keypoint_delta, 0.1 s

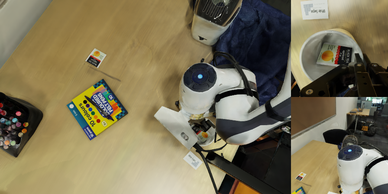R 151 900 172, 10 99 -10, -68 14 72, 6. Camera 980, 0 96 28, 100 0 0

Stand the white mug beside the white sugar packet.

R507499495493501506501499498
